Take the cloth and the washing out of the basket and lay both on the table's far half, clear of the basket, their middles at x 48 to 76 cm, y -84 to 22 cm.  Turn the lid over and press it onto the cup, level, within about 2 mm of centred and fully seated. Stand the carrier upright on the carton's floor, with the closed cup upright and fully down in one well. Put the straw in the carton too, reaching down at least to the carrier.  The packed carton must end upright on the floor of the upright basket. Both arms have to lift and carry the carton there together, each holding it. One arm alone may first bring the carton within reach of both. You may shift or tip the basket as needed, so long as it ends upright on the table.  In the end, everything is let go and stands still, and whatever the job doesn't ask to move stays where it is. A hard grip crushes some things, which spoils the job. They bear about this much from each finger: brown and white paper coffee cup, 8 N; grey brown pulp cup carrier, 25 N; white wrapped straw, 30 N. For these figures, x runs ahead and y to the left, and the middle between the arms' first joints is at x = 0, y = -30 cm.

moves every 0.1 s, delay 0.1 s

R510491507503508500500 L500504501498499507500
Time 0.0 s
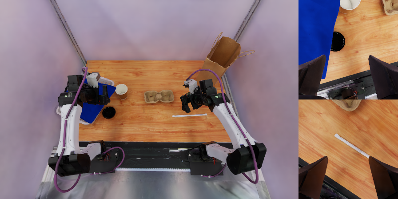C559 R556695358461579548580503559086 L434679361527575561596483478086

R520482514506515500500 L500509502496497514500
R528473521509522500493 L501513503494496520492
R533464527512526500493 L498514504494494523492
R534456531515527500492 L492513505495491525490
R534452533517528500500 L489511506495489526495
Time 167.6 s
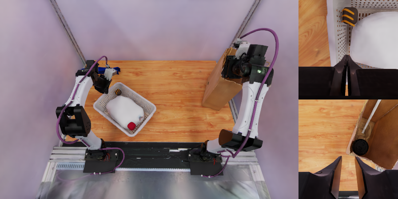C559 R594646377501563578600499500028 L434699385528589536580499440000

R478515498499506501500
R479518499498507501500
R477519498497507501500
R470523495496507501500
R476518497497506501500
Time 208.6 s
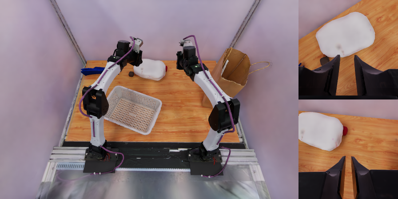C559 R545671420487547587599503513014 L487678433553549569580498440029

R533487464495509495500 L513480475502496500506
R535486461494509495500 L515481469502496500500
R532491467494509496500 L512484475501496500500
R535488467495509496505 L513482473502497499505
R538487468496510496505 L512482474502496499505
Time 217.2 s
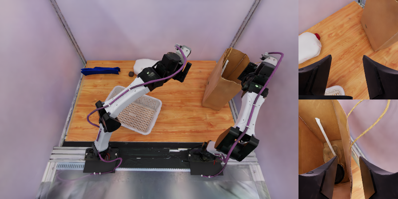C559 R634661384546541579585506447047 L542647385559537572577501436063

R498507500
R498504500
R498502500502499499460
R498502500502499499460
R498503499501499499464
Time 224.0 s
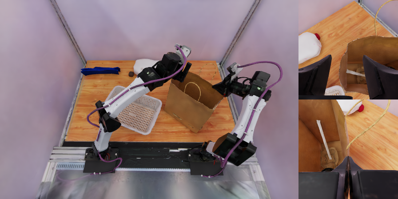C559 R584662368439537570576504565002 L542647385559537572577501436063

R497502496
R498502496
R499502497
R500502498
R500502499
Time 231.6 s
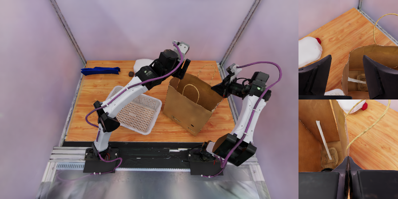C559 R582662367438538568576507565002 L541642386560533573577499436063

R502499502 L503514498498500503500
R502499502 L501507499
R502499502
R502499502 L499497501
R502499502 L499495501
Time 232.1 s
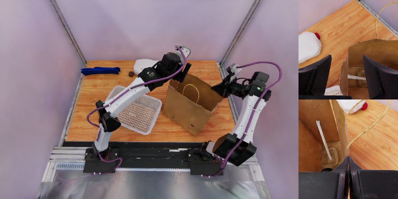C559 R582662367438538568576507565002 L541648386559538571577501436063

R502499502 L499495500
R502499502 L499495501
R502499502 L499493500
R502499502 L499490500
R502499501 L499490500
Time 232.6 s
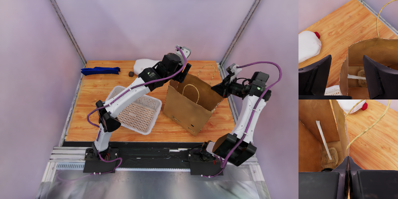C559 R582662367438538568576507565002 L541649386558539571577501436063

R502499501 L499491500
R502499502 L498492500
R502499502 L498493499
R502499502 L498493500
R502499502 L498494500
R502499502 L498494499
R502499502 L498495499
R502499502 L499495499
R502499502 L499497500
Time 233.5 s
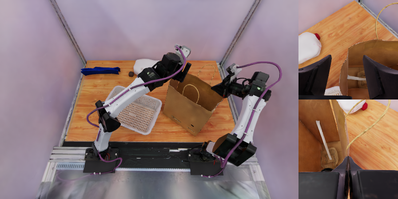C559 R582662367438538568576507565002 L541647386559537572577501436063

R502499501
R502499502
R502499502
R502499502 L503511504
R502499502 L505520507499501500500
R502499502 L507527508
R502499501 L507529507499502501500
R502499502 L506526505
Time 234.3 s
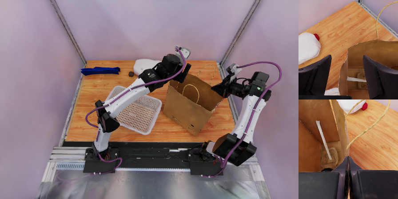C559 R582662367438538568576507565002 L542651387559537572577501436063

R502499502 L504519503
R502499502 L502514501
R502499501 L502510500
R502499502 L502511500
R502499502 L502513500
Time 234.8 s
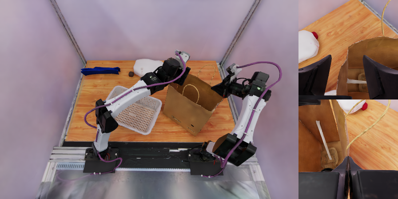C559 R582662367438538568576507565002 L543657388559537572577501437063

R502499502 L502516500
R502499501 L501516500
R502499502 L501513500
R502499502 L501509500
R502499502 L500507499499502501460
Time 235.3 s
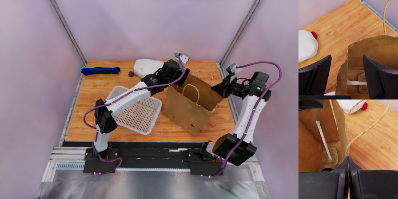C559 R582662367438538568576507565002 L543659388559536572577500437063

R502499501 L500508499499502502460
R502499502 L500508499499502502460
R502499502 L500508499499502502474
R502500502 L500507499499502502479
R502499501 L500504499500501501492
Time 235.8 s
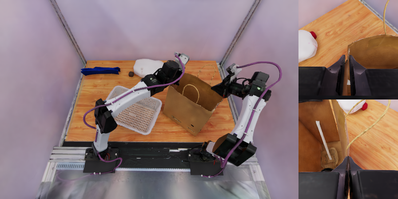C559 R582662366437538568576507565002 L544660388560537571576500436005

R502499502 L500504500
R502500502 L499503500
R502499502 L500503500
R502499502 L500503500
R502500501 L500503500
R502499501 L500503500
R502500501 L500503501
R502499501 L499503501
R502499502 L499503501
R502499502 L500503501
R502499502 L500503501
R502500501 L499503501
R502500501 L499503501
R502500501 L499503501
R502500501 L500503501
R502500501 L499503501
R502500501 L499503501
R502500501 L499503501
R502500501 L500503500
R502500501 L500502500
R502500501 L499502500
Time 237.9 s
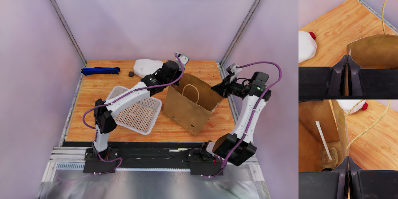C559 R582662366437538568575507565002 L544660388561536571576500435002

R502500501 L499503501
R502500501 L499502501
R502500501 L499502500
R502500501 L499502500
R502500501 L499502500
R502500501 L499502501
R502500501 L499502500
R502486501 L499488500
R501472501 L499474500
R501458501 L499460500
R500445500503501498499 L500449501
R498441498504500498499 L498446500504501496499
R496442497503500498499 L496447498507501494499
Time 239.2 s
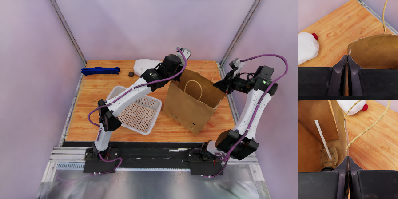C559 R583654367437539567575508565002 L544651388560537571576500436002

R493446496502500500499 L494449497510501492499
R490446495503500502499 L494448498512501491499
R481448493504500503499 L486448499511500492499
R472447493506499506499 L476444499511499493499
R458457493504497506499 L461452499507498497499
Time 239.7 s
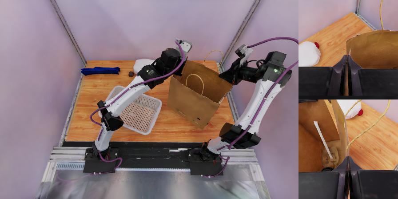C559 R584639369440542568576504565002 L544639388562528573576499435002

R449465495502496507499 L450460499503497500499
R446472496501496506499 L444467500501496501499
R447474495502498505499 L444470498500497501499
R450476494502499505499 L445472496499498501499
R452478495502500506499 L446476495498499501499
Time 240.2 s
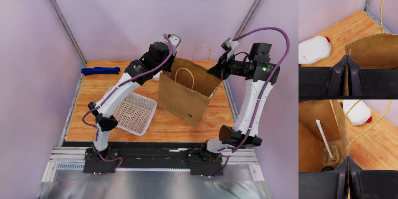C559 R569634371435543562570504571002 L530633389557532576580501440002

R453479498503501506499 L448479495498499500499
R454479501504501506499 L449481494499500500499
R456476501505501506499 L451481493500500499499
R457473503507502506499 L452478493502500497499
R458472505508502506499 L453478493504501497499
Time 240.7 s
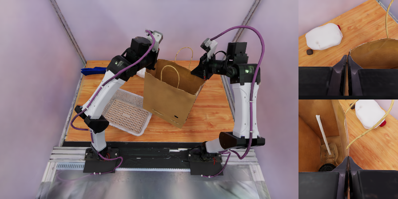C559 R548635370430546555565508575002 L507633389549542576584501446002

R458474507508502505499 L454480494505501497499
R459474510508502506499 L455479495506501497499
R459474513508503506499 L455479497507501497499
R459472514509503506499 L458479498508502497499
R459469514509503506499 L459478497508502496499
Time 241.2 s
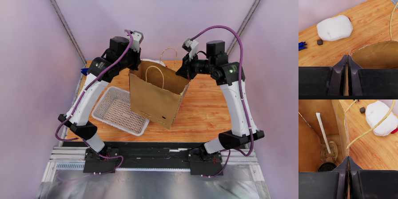C559 R530637370427547550560510579002 L487633388544544578587499451002

R459465515510503507499 L460475496509502496499
R460465514510503508499 L461475496509503496499
R459466514510503508499 L462477496508503497499
R458467513510503508499 L462478496508503497499
R459468513509503508499 L465480495508504498499
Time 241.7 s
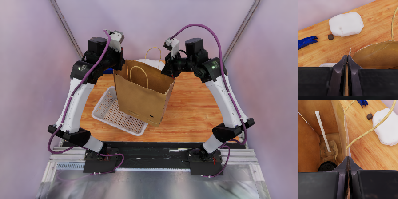C559 R512637372425547547557508582002 L468632388539543581590499457002

R461471512508503508499 L467484494507504498499
R466474511507503509499 L472486494507504498499
R471476511506503508499 L477487494507505498499
R479476510506504508499 L486487495507506499499
R481478510505504508499 L489487496507506500499
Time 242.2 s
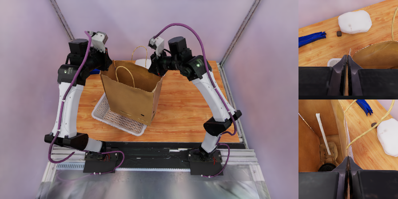C559 R498636374423546545553507584002 L452632388537542583592497461002

R486480509505504507499 L493488497507506500499
R487481508505504507499 L493488497508505500499
R486482508505503507499 L493486497508505500499
R488482507505503507499 L494484498509505501499
R488483507504503507499 L495483499509505501499
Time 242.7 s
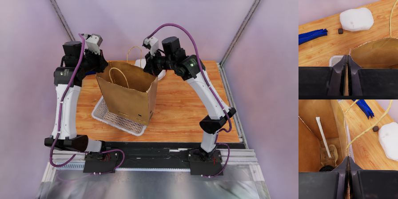C559 R493636375423545545553506585002 L447635387537543582592495461002

R489484507504503507499 L495484499509505501499
R488484507504503507499 L495484499510504501499
R491484507503503506499 L497482500510504502499
R493484507503504506499 L500481500510504502499
R496483506503504506499 L501479501510505502499
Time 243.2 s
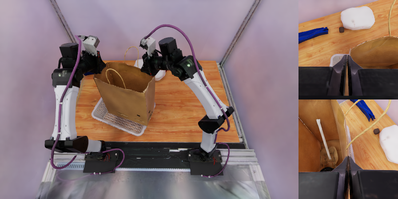C559 R489637376422544545552506585002 L445636386537543582592495461002

R498483504503504506499 L502479501510504501499
R499483504503504505499 L502479501510504501499
R499483504503503505499 L502479501510504501499
R499484504503503505499 L502480501509504501499
R499484503503502505499 L502482501508503500499
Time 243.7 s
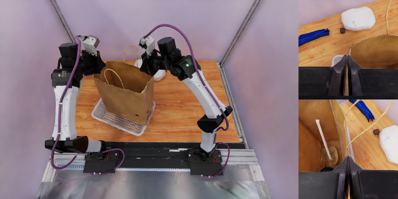C559 R489637376423543546554506584002 L444635386538542583591497459002

R500486501503501504499 L503485501506502499499
R500487500503500504499 L503488500504501499499
R499488499502500504499 L502492500
R499490498501499503499 L502494500
R500492497 L502497500
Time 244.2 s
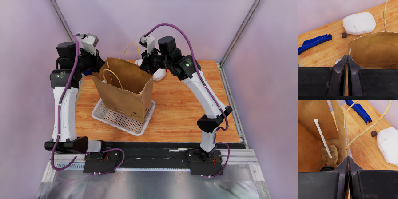C559 R489635378423541549556505583002 L444632387539537584591501458002

R500493497 L502499500
R499497497 L502503500
R499499498 L501505500497500498499
R499499498 L501505500497499498499
R499499498 L500505500497499498499
R499499497 L501505500497500498499
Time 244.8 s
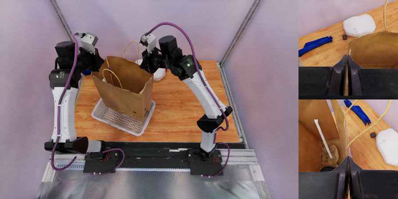C559 R489633378423540550556505583002 L444630387539535585590502457002

R499499497 L500505500
R499499498 L501505500
R499499498 L501505500
R499499498 L501504500
R499499498 L501504500
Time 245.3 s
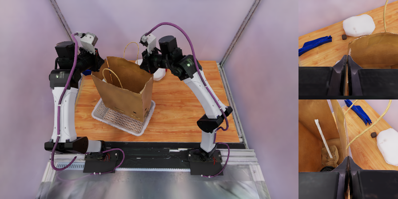C559 R489634378423540549556506583002 L445630387539536585591501458002

L501504500
L501503500
R499498500 L501502500
R500498500
R500498500
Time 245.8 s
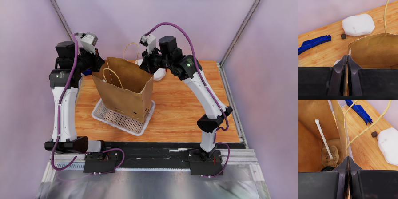C559 R489634377423540549556506583002 L445631387539536584591499458002

R500498500
R499498500
R500498500
R500498500
hold
R490497501502500501499 L490499500
R479496501502500502499 L480498500
R473497502503501503499 L474500500
R468501502503501503499 L473504500
R477515503500502501499 L484519500500501503499
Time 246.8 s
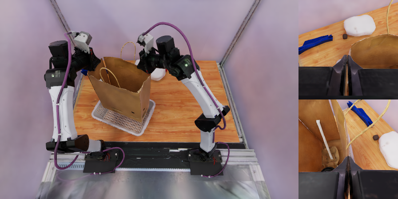C559 R484633377421538548554506584002 L439629387539535585591497459002

R485525505499502499499 L492529501500502503499
R490535507 L498539502500502503499
R497533504 L500535501502502503499
R500529503504502500499 L501528500506502503499
R501527503506502501499 L501525499508502503499
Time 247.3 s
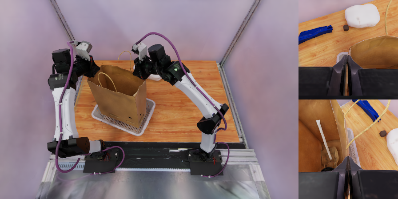C559 R479646377422542545554510584002 L435644387539542582591494460002

R500516504507502501499 L500513500509501503499
R499515505506502501499 L500513502508501503499
R499514506506502501499 L501512503508501503499
R500517504506502500499 L500516502507501503499
R501511503505502500499 L500511502506501502499
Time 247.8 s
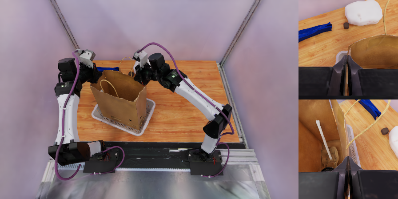C559 R479655377421541546554510583002 L435653386539540583591496459002

R501507503505502500499 L499507502506501502499
R501506503505502500499 L500505501506501502499
R502507502505502500499 L501506500505501502499
R502505502505502500499 L501505500505501502499
R502504502504502500499 L501505500504501502499
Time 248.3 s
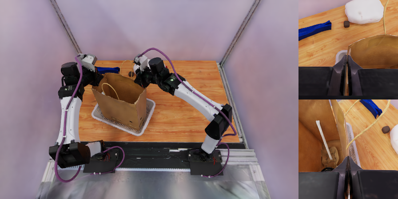C559 R479661377421540547554509583002 L435659387539539583591497459002

R501507502504502499499 L500507500504500502499
R502510501503502498499 L500510500503500502499
R502512501503502498499 L499512499
R502512501502502497499 L499512500
R502512501501502496499 L498512500
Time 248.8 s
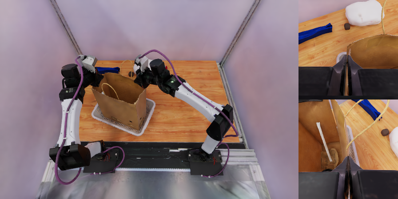C559 R479661377420537548554509584002 L436659387540536585591499458002

R503512500501502496499 L498512501
R503512500500502496499 L498512500
R503512500500502496499 L498512500
R503512500500502495499 L498512500
R503512500500502495499 L498512500
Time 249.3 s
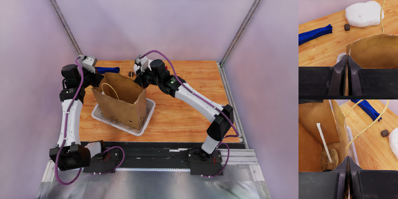C559 R479661377420536548554508584002 L436659387540534585590499457002

R502512499500501496499 L498512499497499501499
R503512500500501496499 L497512499496499501499
R503512501499501496499 L497511499496499501499
R503511501498501496499 L497512498496499501499
R503511501498501496499 L498511498496499501499
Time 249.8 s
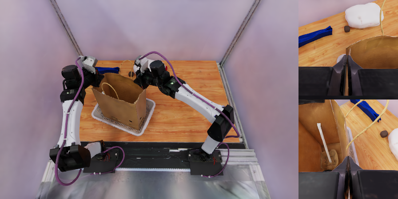C559 R479661377420535549554507584002 L436659387541533585590500457002

R503511501498501496499 L498511498496499501499
R503511501498501496499 L498511498495499501499
R503511501498501496499 L497511499495499501499
R503510501498501496499 L497511499495499501499
R503510501498500497499 L497511499495499501499
R503510501498500497499 L497511499495499501499
R503510501498500497499 L498511498495499501499
R503510501498500497499 L498511499495499501499
R502509501498500497499 L498511499495499501499
R502508501498500497499 L497511499495499501499
R500501501499500499499 L499504500498500501499
R499494501500499501499 L501496502501500500499
R499493500500499501540 L502495502501500500540
R499493500500499501540 L502495503501500500540
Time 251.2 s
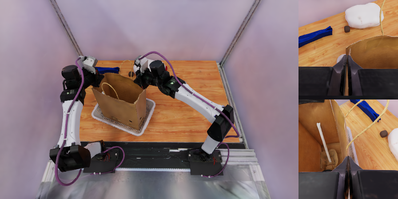C559 R479662377421537549555507583005 L436659387541533585590500457005

R503473497501499502540 L499477496501501500540
R506444494504498506512 L498453488504502500512
R513429489505498507508 L495436478505502500508
R517415486507498510500 L493425472508503500500
R513427490508498511500 L498443476507505500500
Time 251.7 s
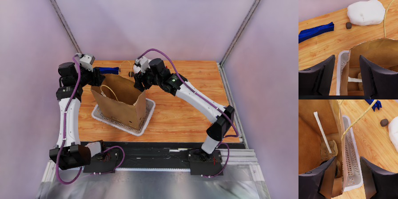C559 R483661374425547547556507583050 L433653385537537585592499461049

R521428485508498512500 L498453468505506500500
R529426480508498513500 L498458461504507500500
R523428483509497514500 L500461467505507500500
R514429487511497516500 L505465476507507500500
R502437491512496516500 L514476486507508500500
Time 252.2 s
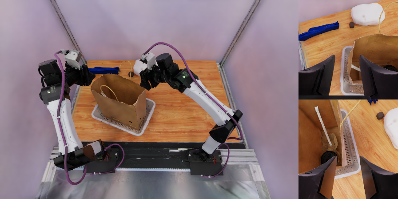C559 R492654370428552547558507581050 L426642376534537586593498464049

R496448494510495515500 L515479490507508500500
R493452497510495514500 L512476493509507501500
R493450498511495515500 L511475494509506501500
R493452499511496515500 L510476495509505502500
R494459500510497513500 L507479496508503502500
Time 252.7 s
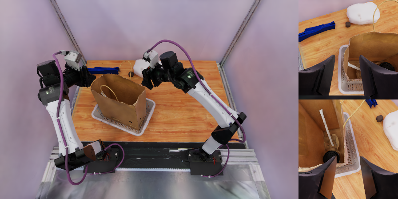C559 R494648368426549547557507582050 L428641374538537584592496460049

R494467502508498511500 L504487498505502501500
R494477505506499508500 L501494502503501501500
R494489506504500505500 L499499504
R496498506 L498502505
R497502504 L498503504
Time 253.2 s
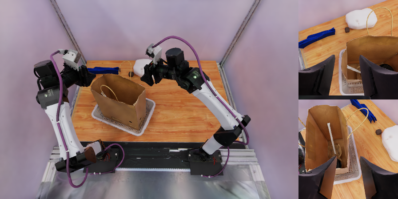C559 R493637367420536548553506584050 L430635372541531586590501457049

R499506502 L498503503
R500508502498501498500 L498504503
R500509501498501498500 L498504502
R500509501498501498500 L498503501
R500509501498501498500 L498502500
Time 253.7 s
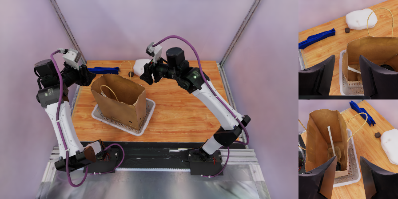C559 R492636368419533549553506585050 L430636373541531586590501456049

R500509501498501498500 L498502500
R500507501 L498502500
R500505500 L498502500
R500504500 L499502500
R500503500 L499502500
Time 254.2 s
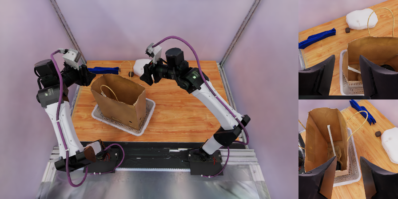C559 R492637368419534548553506584050 L430636373541532586590501457049

R500503500 L499502500
R500502500
R499502499
R499502499
hold
hold
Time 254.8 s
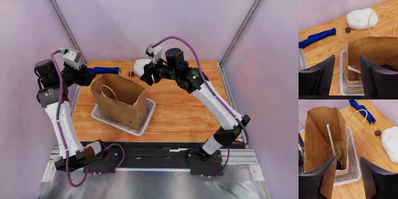C559 R493638368420535549554506584050 L429636373540532586590501457049

hold
hold
hold
hold
hold
hold
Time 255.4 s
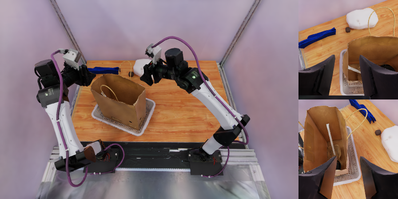C559 R492638368420536549554507584050 L429636373540532586590501457049

hold
